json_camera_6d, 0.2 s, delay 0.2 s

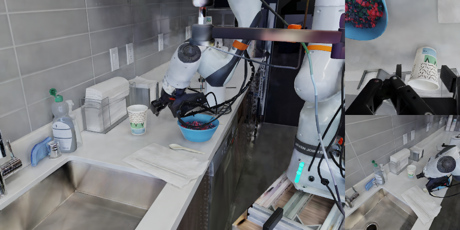R -34 -19 1143, -24 47 85, -80 39 -45, 62. Camera 555, -1 -93 -37
{"arm": {"position": [-0.034, -0.019, 1.143], "rotation": [0.546, 0.788, -0.286, -0.803, 0.394, -0.446], "gripper": 0.062}}

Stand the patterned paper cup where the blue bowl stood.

{"arm": {"position": [-0.119, -0.009, 1.180], "rotation": [0.246, 0.933, -0.263, -0.926, 0.147, -0.347], "gripper": 0.088}}
